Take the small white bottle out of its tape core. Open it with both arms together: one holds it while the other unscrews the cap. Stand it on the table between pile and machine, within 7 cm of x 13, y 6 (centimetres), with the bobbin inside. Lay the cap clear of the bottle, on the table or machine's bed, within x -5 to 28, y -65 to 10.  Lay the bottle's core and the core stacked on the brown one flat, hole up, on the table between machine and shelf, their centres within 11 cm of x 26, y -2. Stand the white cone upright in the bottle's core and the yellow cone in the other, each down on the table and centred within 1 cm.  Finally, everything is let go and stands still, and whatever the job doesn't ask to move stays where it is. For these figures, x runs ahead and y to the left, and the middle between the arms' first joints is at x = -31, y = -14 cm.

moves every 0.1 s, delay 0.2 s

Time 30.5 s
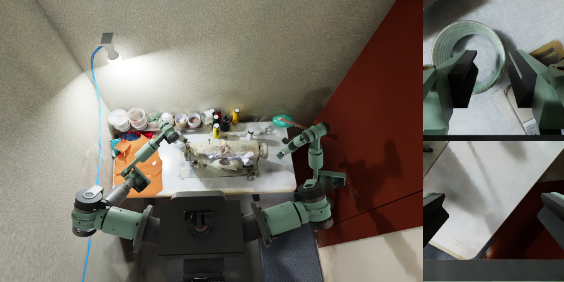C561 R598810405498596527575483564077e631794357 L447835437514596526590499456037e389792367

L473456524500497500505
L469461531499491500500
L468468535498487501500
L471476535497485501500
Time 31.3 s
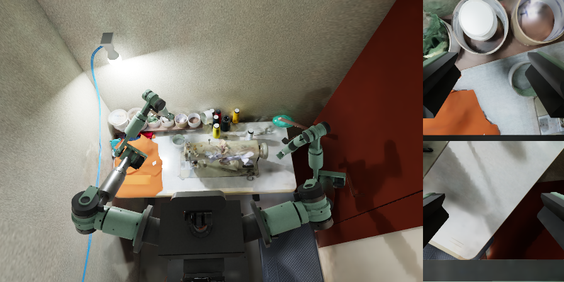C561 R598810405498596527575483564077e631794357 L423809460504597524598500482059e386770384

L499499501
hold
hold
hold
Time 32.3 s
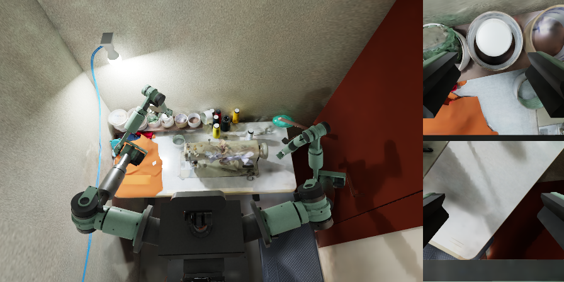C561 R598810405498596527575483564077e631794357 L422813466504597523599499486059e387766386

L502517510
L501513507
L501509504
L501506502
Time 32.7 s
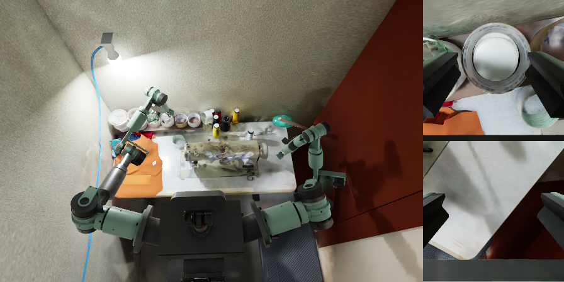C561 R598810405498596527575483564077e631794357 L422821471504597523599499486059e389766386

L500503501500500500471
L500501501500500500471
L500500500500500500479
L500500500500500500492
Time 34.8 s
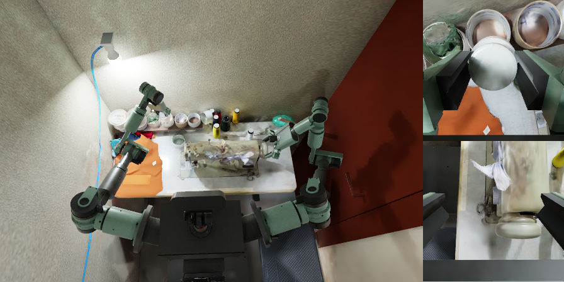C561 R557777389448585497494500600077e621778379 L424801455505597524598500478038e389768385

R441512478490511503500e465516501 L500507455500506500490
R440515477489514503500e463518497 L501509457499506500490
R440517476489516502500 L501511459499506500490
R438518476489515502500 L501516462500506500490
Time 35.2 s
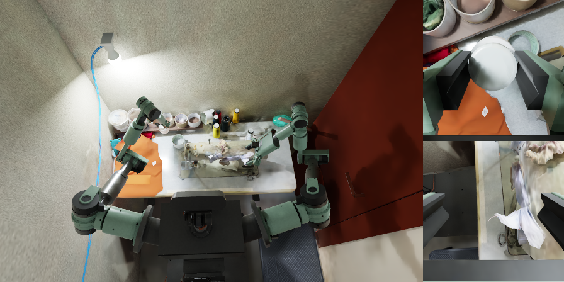C561 R532781379443582493510515598077e606783379 L425804436507597523595500469038e387780377

R438518476489515502500 L502520464500505500490e501527477
R439518475489516502500 L502523466500505500490e500526476
R439517475489516503500 L502525468500505500490
R438517476489516503500 L502526468499505501490
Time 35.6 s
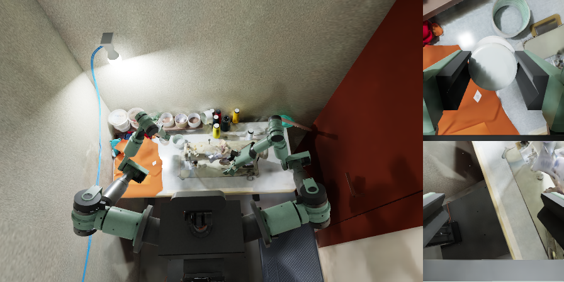C561 R506790368439579494534532588077e587792373 L426811421510597523592500461038e387790368

R439518476489516502500e451520468 L502526468499505501490
R439518475489516502500e454518465 L502526468500505500490
R439517475489516502500 L501525468500505500490
R440517477490515502500 L501525471499505500490
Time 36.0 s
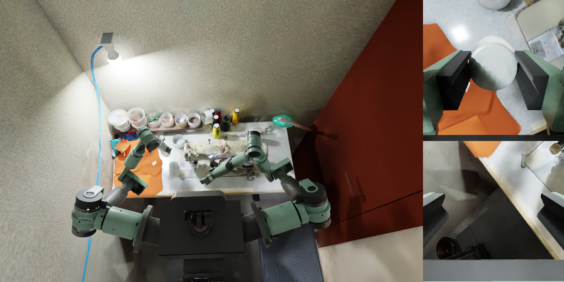C561 R480797357436577497553547570077e568800361 L427822407511597522589500454038e385800357

R441518478490515502500 L501524475499504500490
R449521487496514503500e484506480 L501522482
R457522495502512503500e495504489 L501521488500502500490e486509484
R467525508510509502500 L500517494e486505489
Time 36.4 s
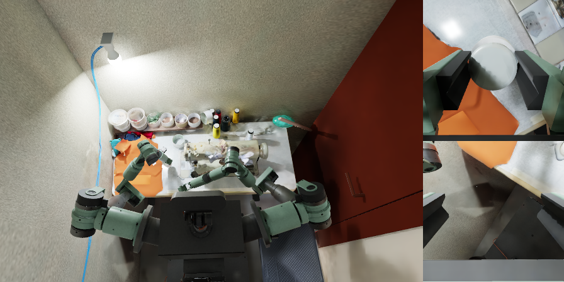C561 R455805347433574503565558550077e556805347 L429832397512597520586500449038e381807347

R473526515516507502500 L499514498
R484529526523505503500 L499509499
R492530535528503502500e530507508 L499506499
R497531542532502501500e533507508 L500503500
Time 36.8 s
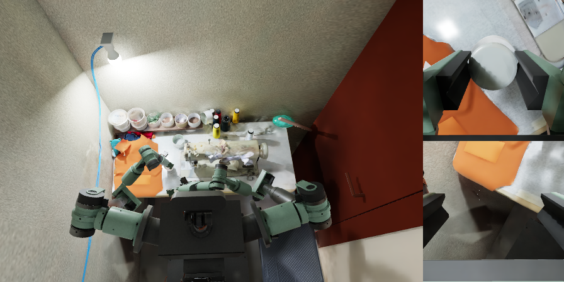C561 R443816354430566527568549554077e560808344 L429837395513597520585499448038e378809343

R498531543535501501500
R500529539531501501500
R500527535528501501500
R500521528523501501500e515516464
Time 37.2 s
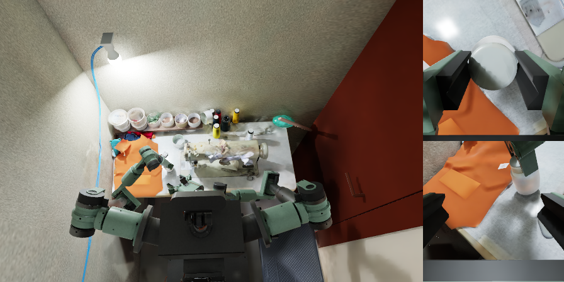C561 R441830371430544556569521570077e572813342 L429838395513597520585499448038e377809342

R500518521519500500500e510516458
R501514514512501500500
R500509509508500500500
R499504504504500500500e500504484
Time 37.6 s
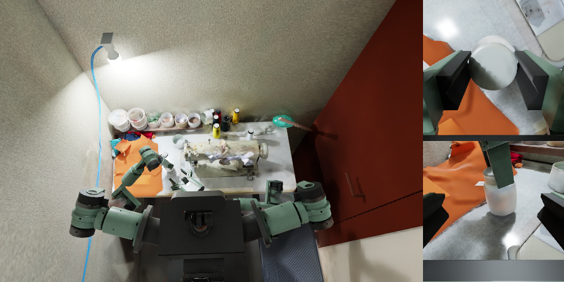C561 R442838383430525567570501572077e577817332 L429838395513597520585499448038e377809342

Re500504485
hold
hold
hold
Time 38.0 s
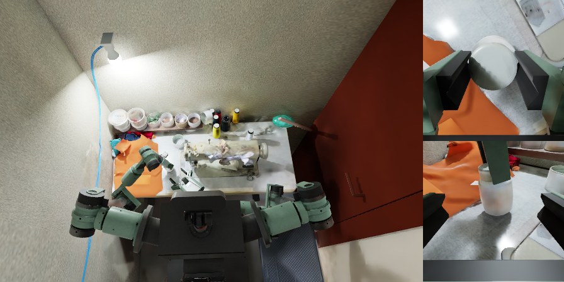C561 R441839383430522568569499572077e577818328 L429838395513597520585499448038e377809342

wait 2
R498502503
R496504506
R492508510e492501488
R489510515e488501486
R487512517
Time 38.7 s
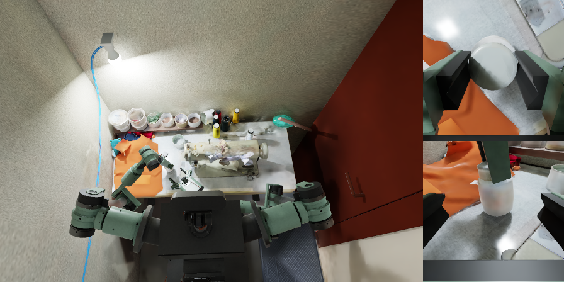C561 R439840386430522568569499572077e575818328 L429838395513597520585499448038e377809342

R484512518
R484509518
R485507516e482496500
R487505513e484496498
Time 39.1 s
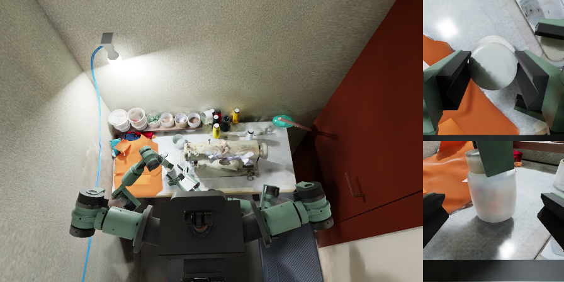C561 R433846393430523568569499572077e568817327 L429838395513597520585499448038e377809342

R489505510
R492503507
R495501505
R497500502500500500464
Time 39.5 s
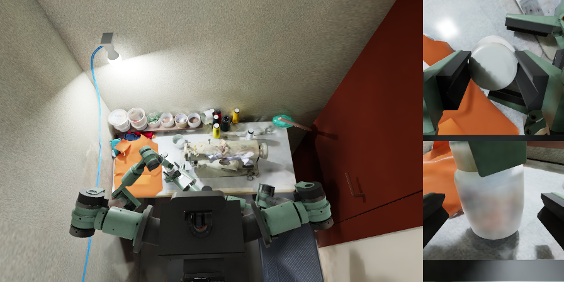C561 R428848398430522568569499572077e563815327 L429838395513597520585499448038e377809342

R499500500500500500464
R500500500500500500473
R500500500500500500491
R500500500500500500492
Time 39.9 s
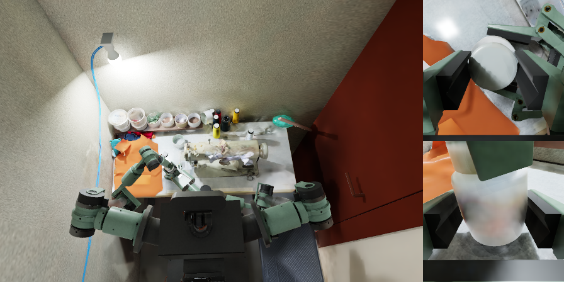C561 R427848398430522568569499572049e562815328 L429838395513597520585500448038e377809342

R500500500500500500492
R500500500500500500492
hold
L500500500500496500490
L500500500500491500490
L499499500500483500490
L499499500500477500490
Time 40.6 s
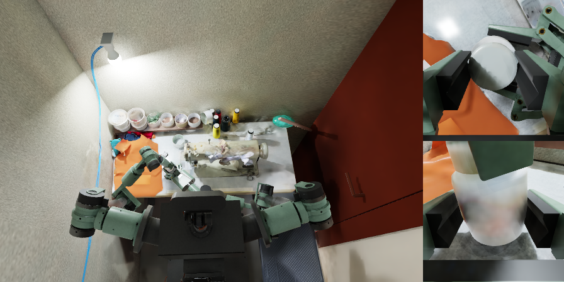C561 R427848398430522568569499572049e562815328 L429838395511597521588500453038e380810341

L500500500500472500490
L500500500500467500490
L501500500500467500490
L501500500500467500490e521497501
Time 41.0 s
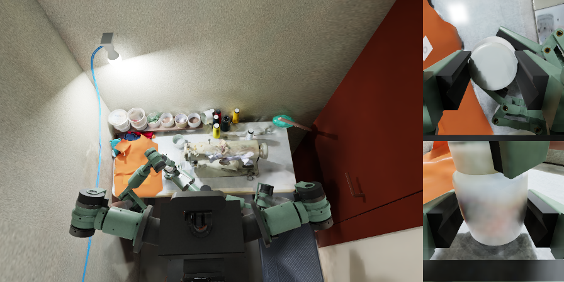C561 R427848398430522568569499572048e562815328 L429838395502597524600500494038e389811339

L500499499500466500490e518496504
L500499500500468500490
L500499500500467500490
L500499499500467500490
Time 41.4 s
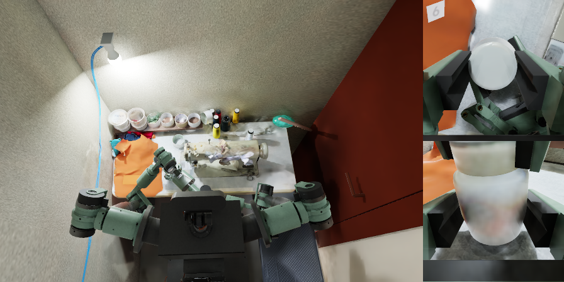C561 R427848398430522567569499572048e561815328 L429838395490597521589500545038e399810339

R500499500500500500504 L500498499500467500490e517492508
R500500500 L501498499500467500490e514491511
L500496501500468500490
L500497500500467500490
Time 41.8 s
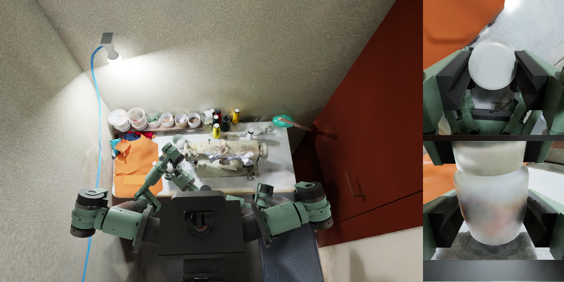C561 R427848398430522567569499572048e561815328 L429838394481597513554499584038e409807340

L501497500500471500490
L501497500499476500490e502491515
L500498500499483500490
L500498500500490500490
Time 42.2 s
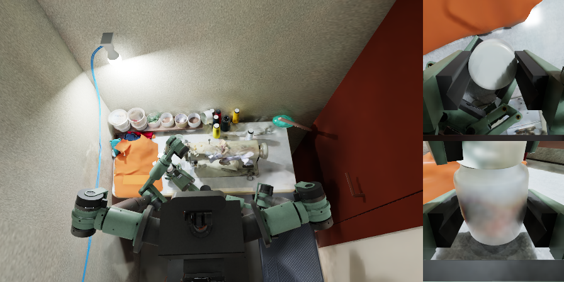C561 R427848398430522568569499572048e561815328 L429837394477597503511500599038e413804344

L500499500500495500490
Le495499505
Le494500504
hold
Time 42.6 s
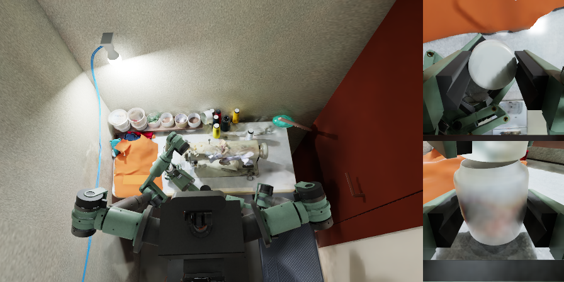C561 R427848398430522567569500572048e561815328 L429837394477597500502500600038e413802346

hold
hold
L500497500
L500494500
L500491502500502500490
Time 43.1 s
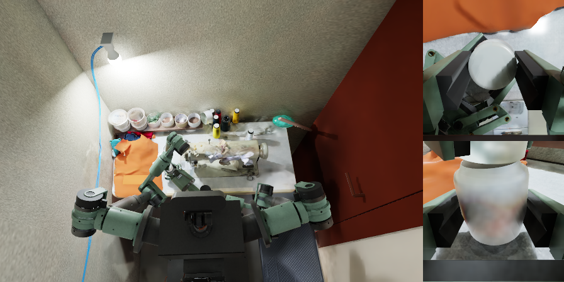C561 R427848398430522567569500572047e561815328 L429836394476597500502501600038e412802348

L500488504500504500490e488493517
R500500500500500500524 L501489511501510500490e481491522
R500500500500500500524 L501492517500517500490
R502498497500500500518 L501496523500522500490
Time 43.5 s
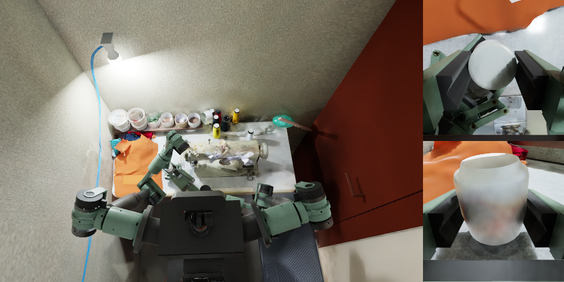C561 R427848398430522567569500572052e562815327 L429832396476597502510500599038e409800353

R505497494 L501500528501526500490
R512495488 L502504529500527500490e470489522
R518494483 L501505529500526501490e469488522
R529494478500500500466 L500511524501521501490
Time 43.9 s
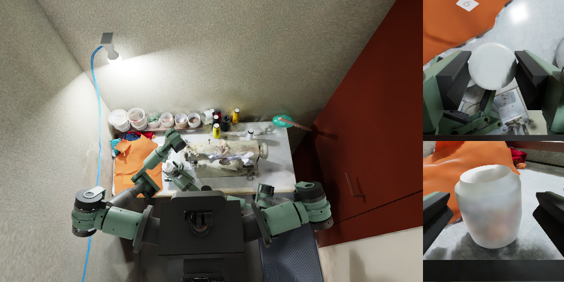C561 R429846395430522568569499572071e566816326 L430832408480597511547500588038e401796360

R537494476500500500466 L501517519500516500490
R545499478500500500476 L500525513500509500490
R551501480e550508472 L499530508500503500490
R555504483498504499506e544505463 L499531504
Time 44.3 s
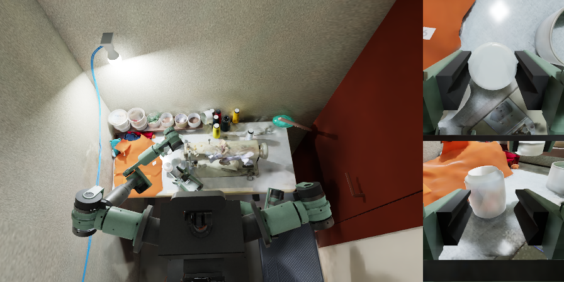C561 R444842386429521567569500572030e580820319 L430838417482597517568499574038e392795363

R557506486497508498500 L500529503
R556505490495513497500 L500523501
R555505494493519496500 L499516500
R550506498492522496500e486497449 L499510500
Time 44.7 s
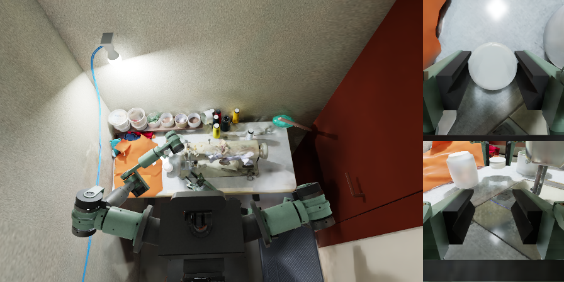C561 R469845381438526574577500564035e594821305 L430850418483597516569500573038e389797361

R545506501492524496500 L500506499
R533506505493519497500 L500503499500500500516e494497504
R521506507495513498500 L500501500500500500516e493496505
R510505508498507499500e491501508 L499500500500500500513
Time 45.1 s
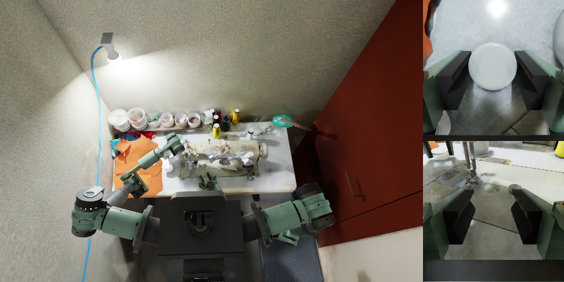C561 R487846382466537586593501536035e590820289 L430854418482597516569500573040e388798360

R502505507e498503516
R500502505
hold
hold
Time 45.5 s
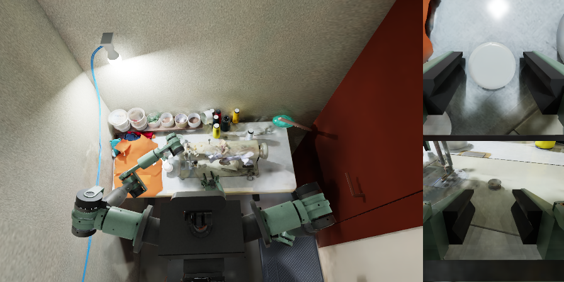C561 R490848385472539588595500530035e586820289 L430854418483597516569500573052e387797361

hold
R499500503 L500493500500501500500
R498501505 L500486500500503500500
R494502510500498500500 L503475503500507500500
R492503515500497500500e502503525 L506466506500509500500
